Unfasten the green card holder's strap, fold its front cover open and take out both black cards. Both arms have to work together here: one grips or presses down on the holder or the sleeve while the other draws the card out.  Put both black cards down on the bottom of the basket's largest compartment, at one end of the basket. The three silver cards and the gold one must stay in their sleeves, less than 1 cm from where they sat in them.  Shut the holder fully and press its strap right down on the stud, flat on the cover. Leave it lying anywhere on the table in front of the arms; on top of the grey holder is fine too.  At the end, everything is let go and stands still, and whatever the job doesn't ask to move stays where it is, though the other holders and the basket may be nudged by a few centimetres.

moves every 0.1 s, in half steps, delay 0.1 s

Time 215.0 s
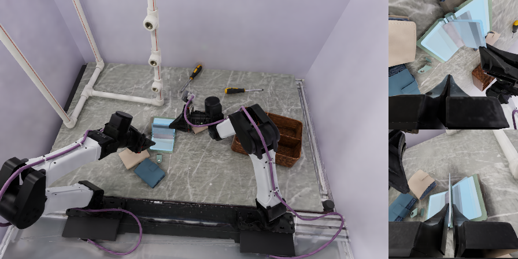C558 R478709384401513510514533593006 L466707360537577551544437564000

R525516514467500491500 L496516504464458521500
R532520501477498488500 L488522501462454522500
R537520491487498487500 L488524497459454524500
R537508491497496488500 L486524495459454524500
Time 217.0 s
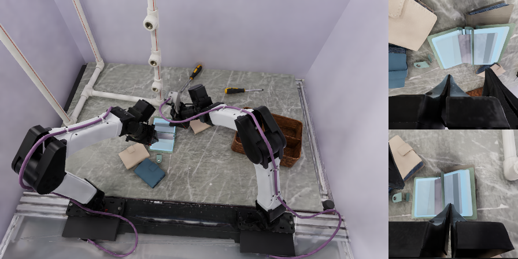C558 R478711384414550511514503599000 L467710363508594532524467591000

R496526518 L501520508
R496522520 L503520510
R494520520 L501522510
R492516521508500501500 L501522510
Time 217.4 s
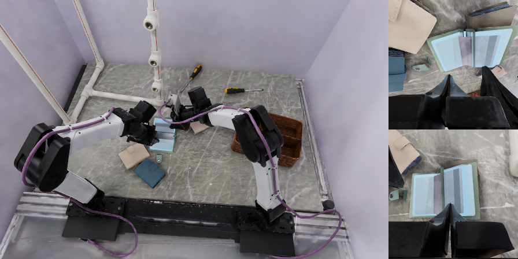C558 R478715384415552509514505599000 L468712364508594532525467591000

R492512523508500501500 L499522510
R494512525508500501500 L499520512
R494514525508500501500 L499516510
R496516524508500501500 L497512508
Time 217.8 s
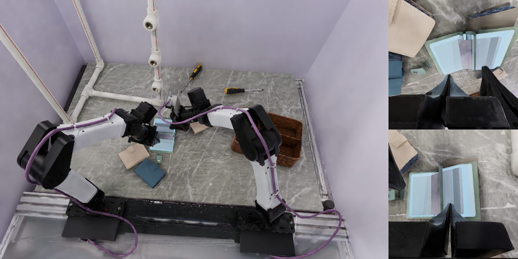C558 R477716385415552509514505599000 L468714365508594532525467591000

R496514520508500501500 L495510506
R498512518506500501500 L496508504
R498510518 L494508503
R498508516 L494508503
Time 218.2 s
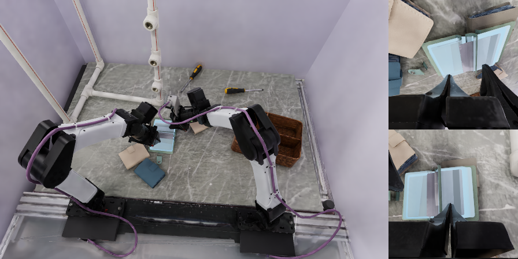C558 R477717386415552510513503599000 L468715365508594532524467591000

R498508516 L496506504
R498508516 L500504502
R501508514
R501508508
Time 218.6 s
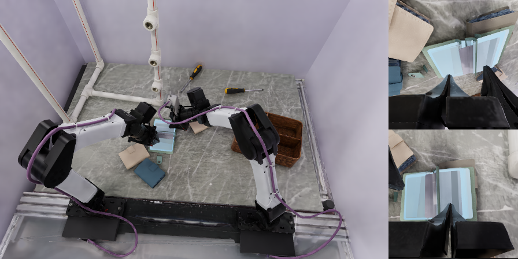C558 R477717386415551510513503599000 L467716366508594533525466591000

R504508504
R502508500
R502508500
R504506500
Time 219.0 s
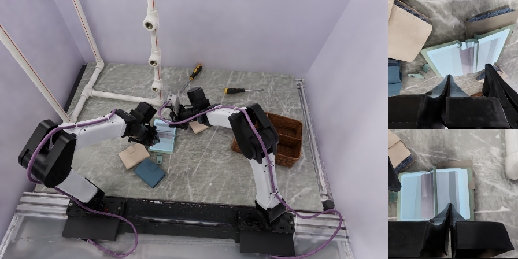C558 R477717388414551511513501599000 L468716366509594533525466591000

R504506498
R504506498
R504506498
R502506498
R502506498
R502506498
R502506498
R502506498 L505510509
R502506498 L510520519
R502504498 L514528525
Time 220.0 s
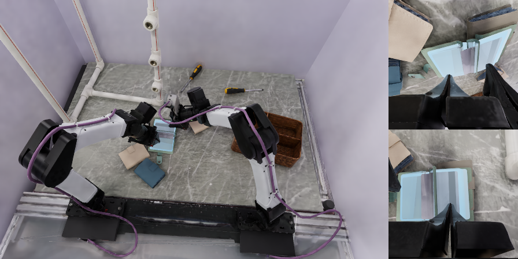C558 R477718388414551511513501599000 L468717365508595531525467591000

R502504496 L517524532
R502504498 L519512532506500497500
R502504498 L519504530509500495500
R502504498 L519496532509500495500
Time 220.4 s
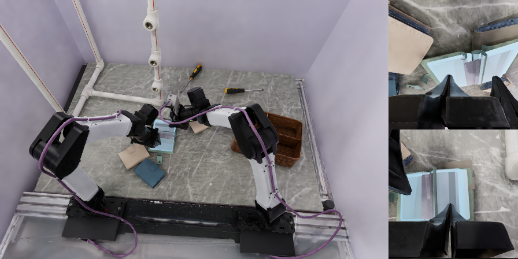C558 R476717388414550511513501599000 L468723367506596529525471592000

R502506498 L517492534511500495500
R502506498 L517492536508500497500
R502506498 L516490540510500497500
R502506498 L516490544510500497500
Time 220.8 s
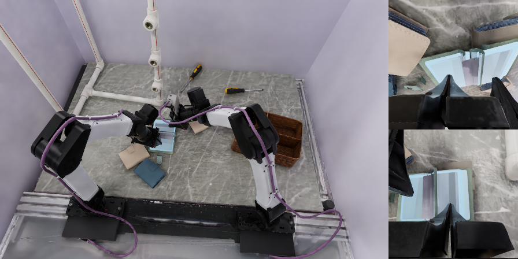C558 R476717388414550510513501599000 L469723367508596528525471592000

R502506498 L512492541510500499500
R502506498 L510492543510500499500
R502506498 L510492545510498499500
R502506498 L508492543510498499500
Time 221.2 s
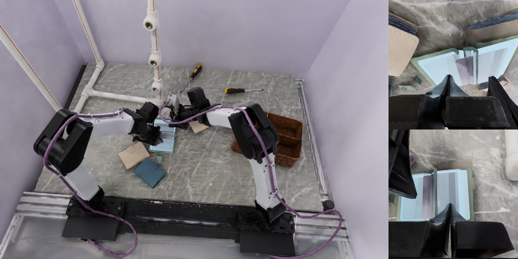C558 R476717388414550510513501599000 L470723369509596528526470592000

R502506498 L506492543510498501500
R502506498 L504494543510498501500
R502506498 L504494543510496503500
R502506498 L502494542510496503500
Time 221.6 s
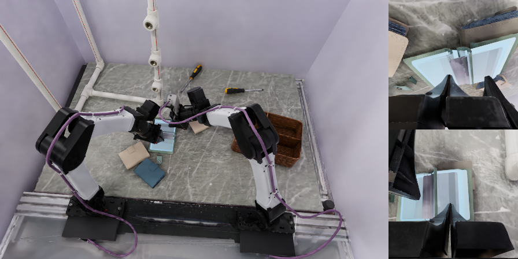C558 R476717388414550510513501599000 L471723371510595528526470592000

R502504498 L500494542510496503500
R502506498 L498496538510496503500
R502504498 L497496534510496503500
R502504498 L497496532510496505500
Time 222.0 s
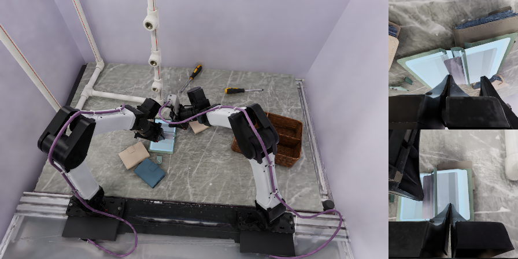C558 R476717388414550511513501599000 L472722373511595528526470592000

R502504498 L497496532510496505500
R502504498 L497496532510496505500
R502504498 L495498528510496505500
R502504498 L494498522508496505500
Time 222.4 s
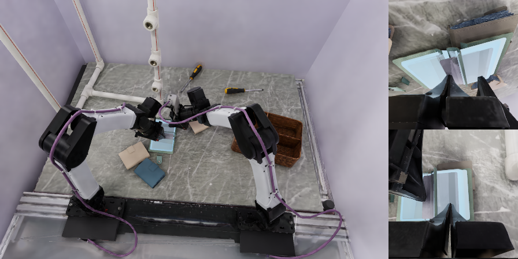C558 R476717388414550511513501599000 L472722374511595529526469592000

R502504498 L492500517508498505500
R502504498 L493500511506498505500
R502504498 L491500507504498504500
R502504498 L491500507
